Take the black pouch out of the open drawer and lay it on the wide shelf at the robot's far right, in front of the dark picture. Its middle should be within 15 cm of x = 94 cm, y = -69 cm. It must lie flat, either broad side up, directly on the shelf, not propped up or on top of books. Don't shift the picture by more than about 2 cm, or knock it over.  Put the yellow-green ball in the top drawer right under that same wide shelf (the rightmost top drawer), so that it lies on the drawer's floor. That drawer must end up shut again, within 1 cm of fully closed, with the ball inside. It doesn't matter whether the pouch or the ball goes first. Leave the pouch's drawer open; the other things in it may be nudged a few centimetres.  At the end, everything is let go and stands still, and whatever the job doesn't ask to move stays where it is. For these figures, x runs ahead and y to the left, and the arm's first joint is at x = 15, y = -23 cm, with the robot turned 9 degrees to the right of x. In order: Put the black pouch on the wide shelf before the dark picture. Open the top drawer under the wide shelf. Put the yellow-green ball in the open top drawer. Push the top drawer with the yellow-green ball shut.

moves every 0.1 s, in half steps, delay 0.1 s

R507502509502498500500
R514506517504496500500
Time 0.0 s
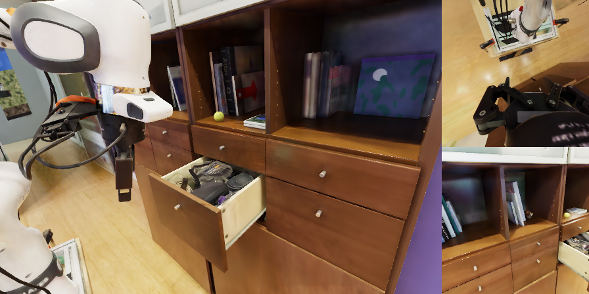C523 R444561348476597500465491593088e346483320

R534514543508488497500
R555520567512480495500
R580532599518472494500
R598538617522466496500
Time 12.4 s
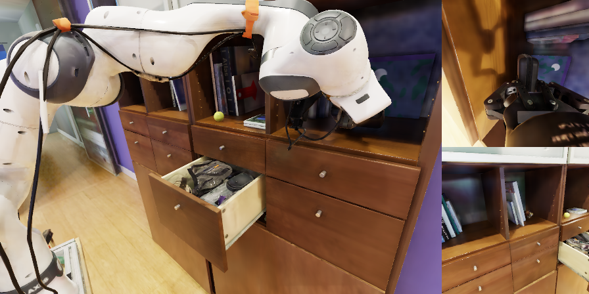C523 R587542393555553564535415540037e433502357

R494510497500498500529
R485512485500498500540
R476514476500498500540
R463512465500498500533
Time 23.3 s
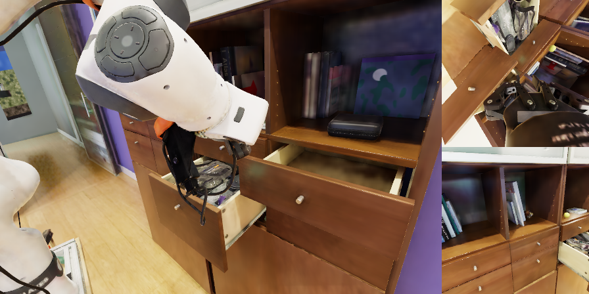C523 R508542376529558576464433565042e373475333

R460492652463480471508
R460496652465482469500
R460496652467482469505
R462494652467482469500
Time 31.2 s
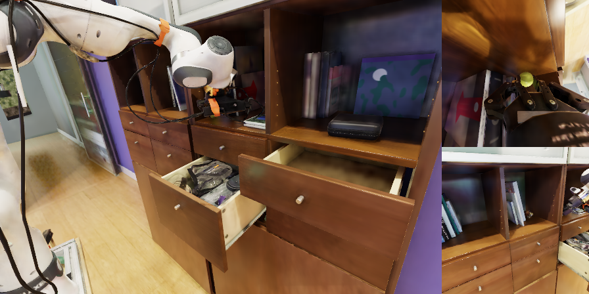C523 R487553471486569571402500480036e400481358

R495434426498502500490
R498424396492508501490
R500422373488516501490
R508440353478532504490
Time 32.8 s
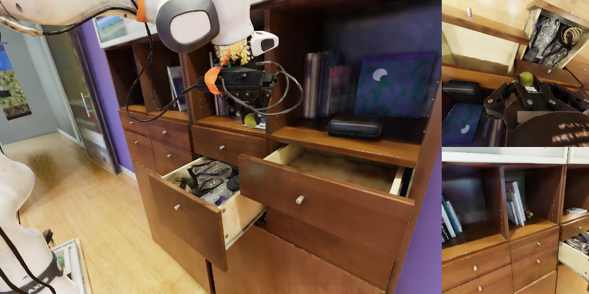C523 R522543390518593532413499550036e393478344

R650508391479534516490
R643522402479532514490
R634536411481528514490
R611566437483522512490
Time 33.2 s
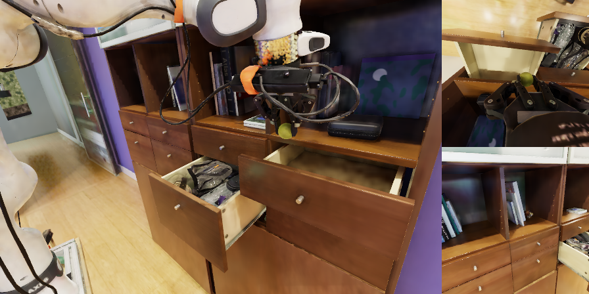C523 R541548373516596522421499561036e410484346

R588590457487518509490
R563610482490514505490
R546618496494512503490
R536606503496510498490
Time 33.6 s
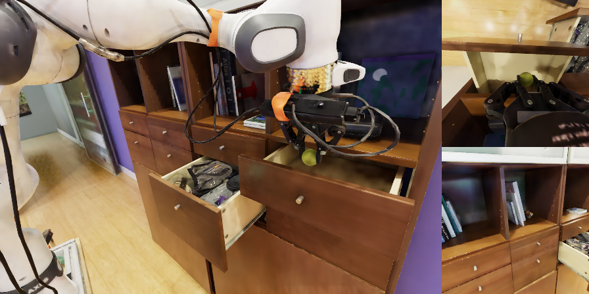C523 R550566368512598517424498565036e422491348

R525594506498508498490
R517568508500508496490
R511548511500506496490
R507530513502506496490
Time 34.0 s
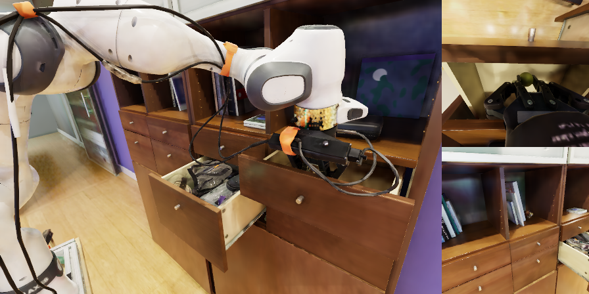C523 R553581367512598515425499566036e427494350

R507522513502504496490
R507508513502504496490
R507502513502504496490
R507502513502504496490
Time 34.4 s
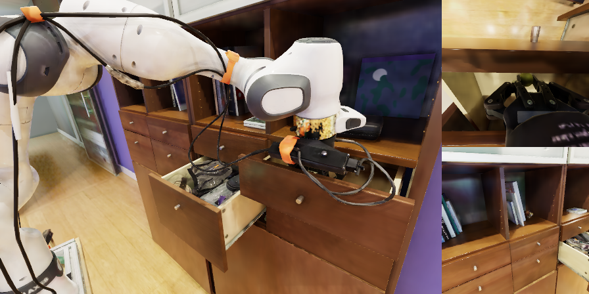C523 R553584367512598514425499566036e427495350

R507502511502504496490
R507502511502504496525
R507502511502504496525
R505502512502504498525
R501498508502504500518
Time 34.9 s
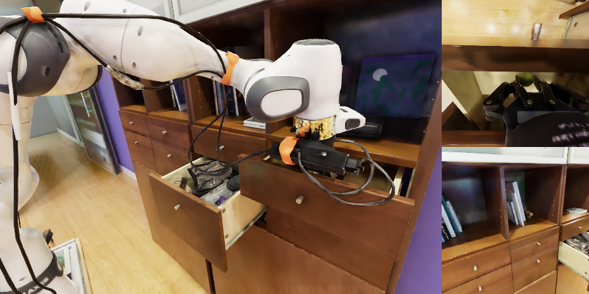C523 R553585368514598515425500566053e427495350

R502492502502504500508
R502490498
R502490496
R502492498
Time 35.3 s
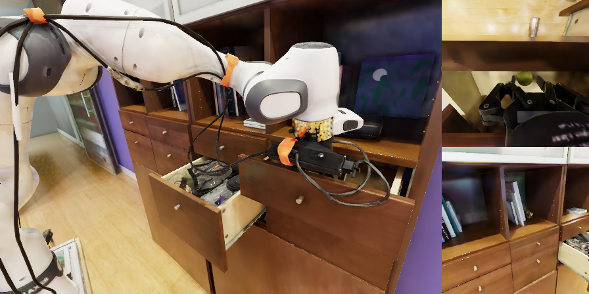C523 R553585368514598515426500568062e427495350

R500492500
R500492500
R498494502
R498496500
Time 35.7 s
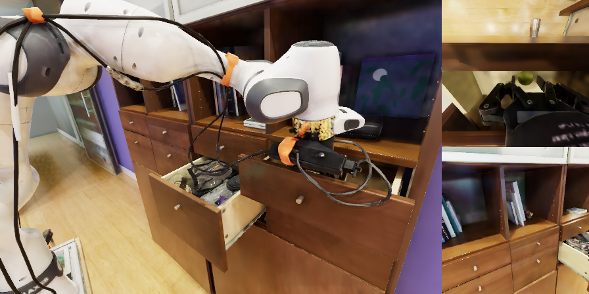C523 R554584368515598515427500568062e427495350

hold
hold
hold
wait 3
R496488500
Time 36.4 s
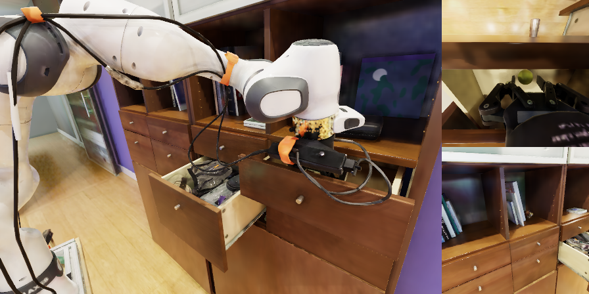C523 R554584368514598515426500568062e427495350

R498476500
R496442496
R495412494
R491374489
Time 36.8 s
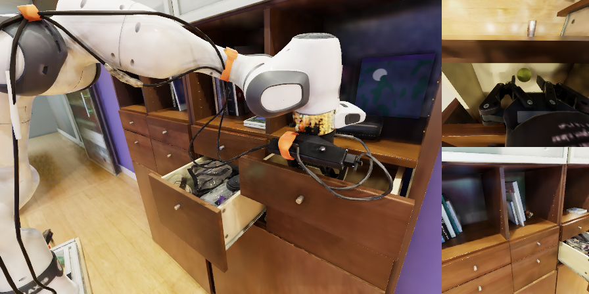C523 R553578369514598516426499568062e426494349

R491350485
R481358472500500496500
R474376458501500494500
R453420430509500487500
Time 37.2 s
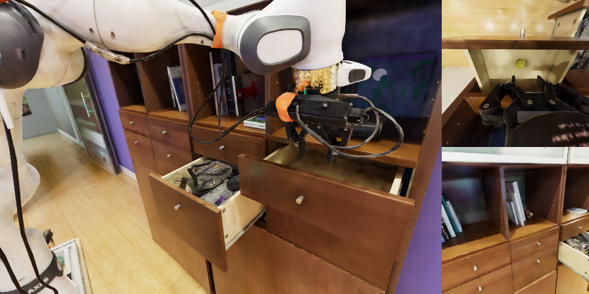C523 R551556367515597518426499568062e420489346

R435454410514500483500
R411484392522498478500
R399500383528498473500
R400520395526498473500
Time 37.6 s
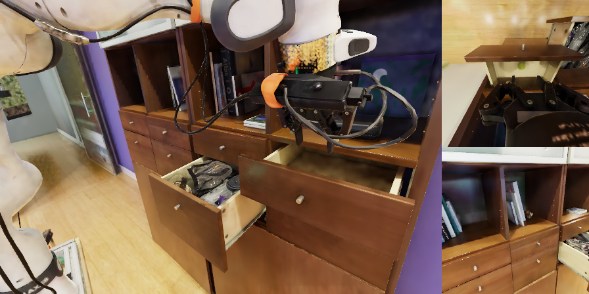C523 R543548353523593527427498568062e409483341

R407536412522498474500
R435568448514498479500
R457596474508498483500
R484608498503498488500
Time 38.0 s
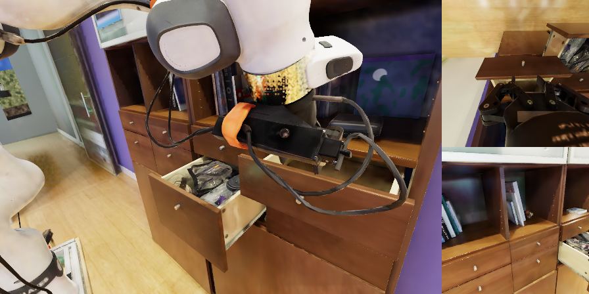C523 R533553342531588537427497568062e397478338

R503608508499498490500
R520580520497498492500
R535554529495498492500
R545530534495498492500
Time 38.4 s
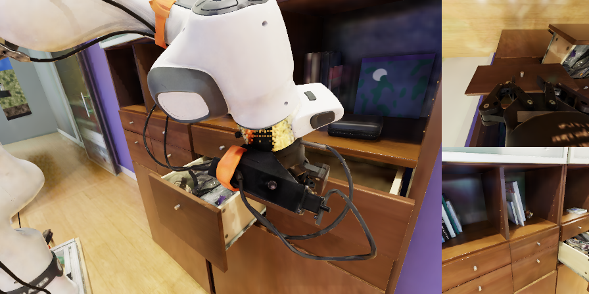C523 R533567345531587538426497567062e398479338

R552518535495500492500
R564510542497500492500
R577508551497502494500
R588508562497504494500
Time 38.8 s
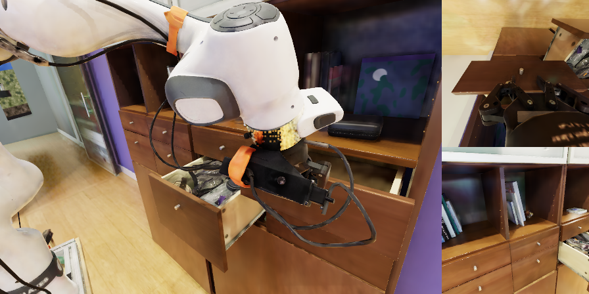C523 R536567351531587538425497566062e402480340

R600508575497504494500
R608508582497504494500
R610508584497502494500
R599508573495502494500
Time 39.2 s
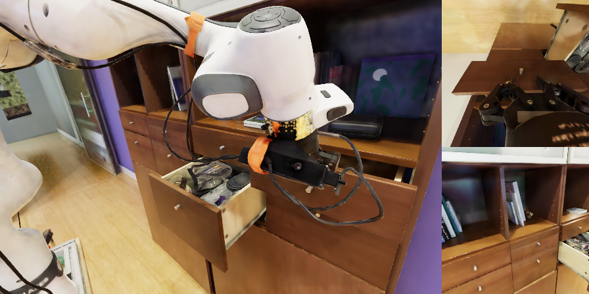C523 R548567363531587539426497567062e410484343

R588508560495502494500
R575508545495502494500
R563508532495502494500
R554508523494502497500
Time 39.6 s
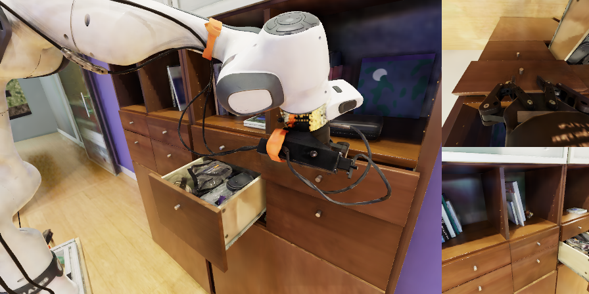C523 R554567370532586539426497567062e416487345

R548508520494502497500
R540508514494502497500
R531508509494502497500
R527508506496502496500
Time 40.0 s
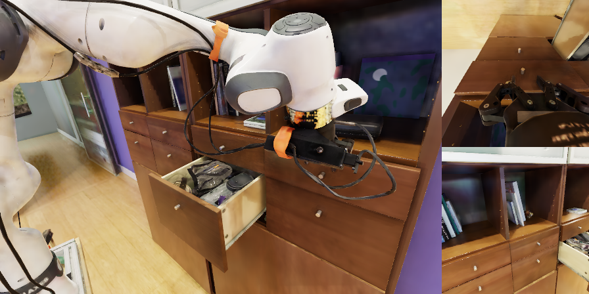C523 R557567372532586539426497567062e419488346

R522508502496500496500
R522508502496500496500
R522508502496500496500
R520508500496500496500
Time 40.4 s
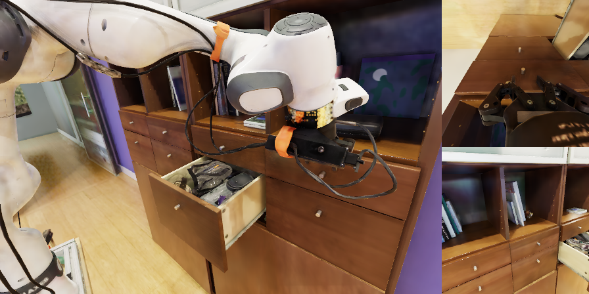C523 R558567372532586539426498567062e420489346

R516508500
R512506499
R510502501
R508502503
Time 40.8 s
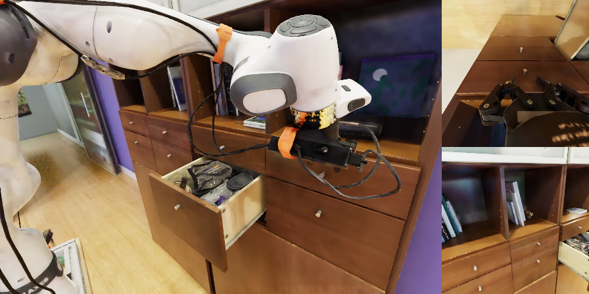C523 R559568372532587538426499567062e421490347

R508502503
R506500503
R506500503
R506500503
R506500503
R507500505
R507500505
R505500506
R505500506
R498494498
R489490491
R465474469500502498513
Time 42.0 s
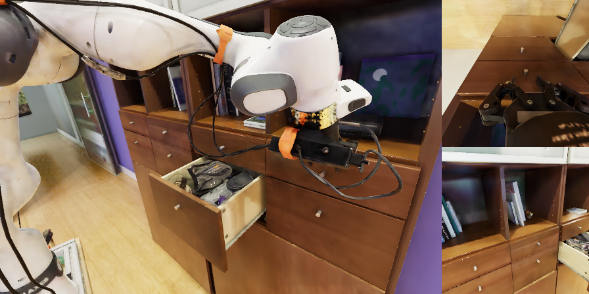C523 R560568372533587537426499567062e420489346

R441460449500500498513
R413448430500500500520
R390444416500498502511
R388454424500496504513
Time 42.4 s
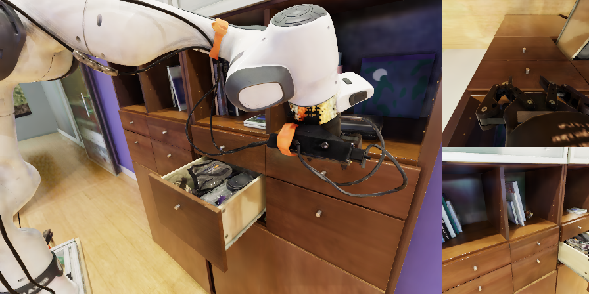C523 R558562366536586536428502569084e416487345

R394468440501494506500
R410486462501494506500
R427500477501494506500
R438508486501492508500
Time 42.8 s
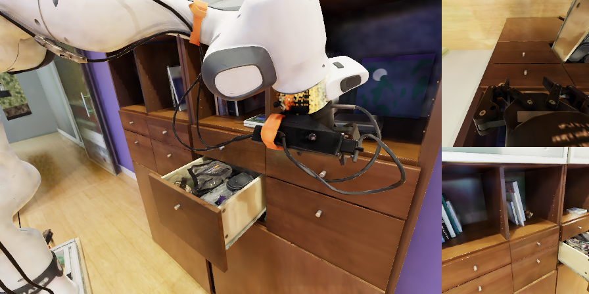C523 R551557360537586536428502570088e409483343

R447510487501492506500
R451508487501492506500
R453506486501494506500
R457502488501494506500
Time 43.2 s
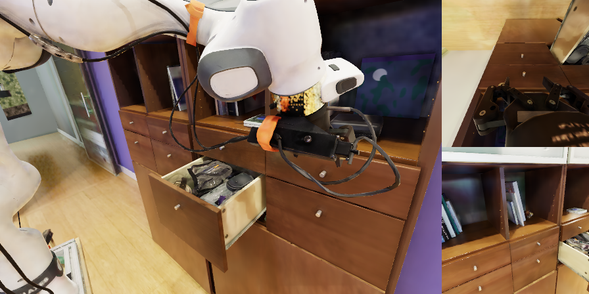C523 R549558359536586536427501569088e408482342

R465500489
R479500494
R490502499
R500504502
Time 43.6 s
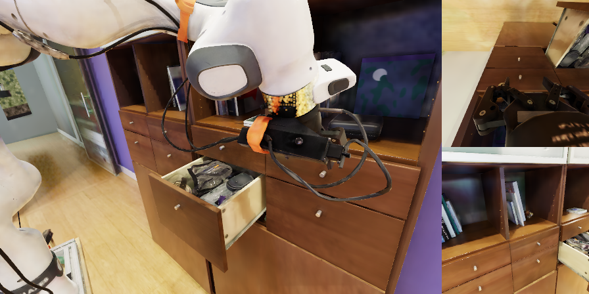C523 R544558358534587537426500567088e405481341

R506504503
R508504503
R508502503
R508502501
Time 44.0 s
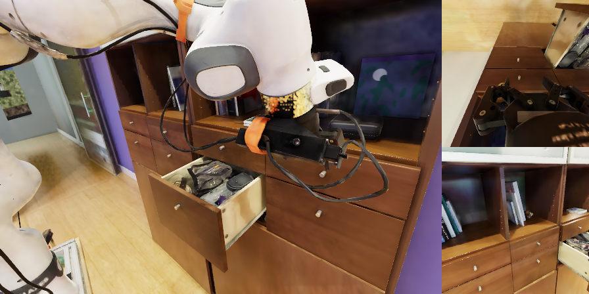C523 R543558358533587537426500567088e404481341

R508502499
R508502499
R510502499
R510502499
R510500499
R508498499
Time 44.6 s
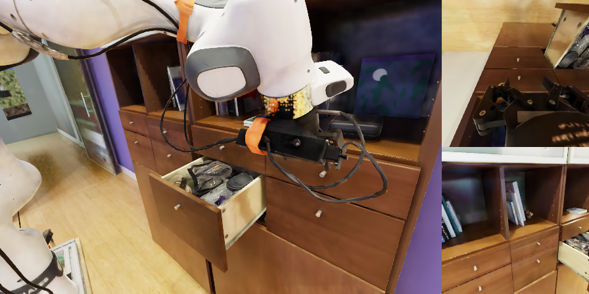C523 R544559358533587537426499567088e405481341

R506496499
R504498500
hold
hold
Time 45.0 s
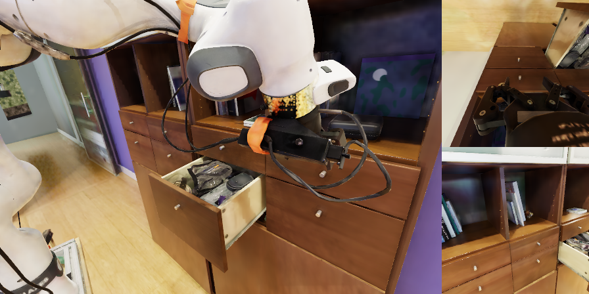C523 R544558358533587537426500567088e405481341

hold
hold
hold
hold
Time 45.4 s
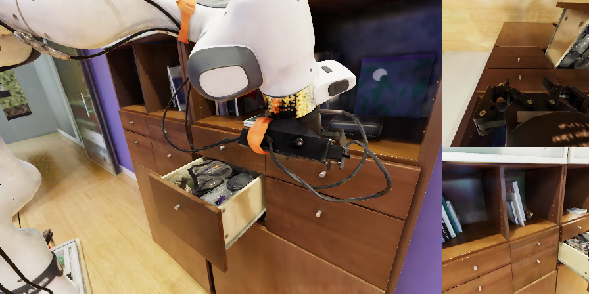C523 R544558358533587537426500567088e405481341

hold
hold
hold
hold
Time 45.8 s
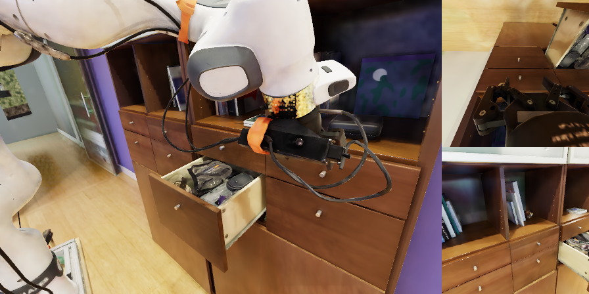C523 R544558358533587537426500567088e405481341

hold
hold
hold
hold
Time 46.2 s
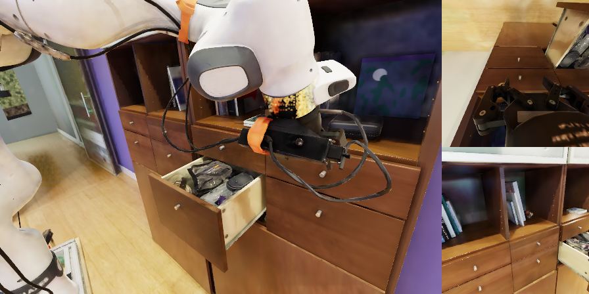C523 R544558358533587537426500567088e405481341

done
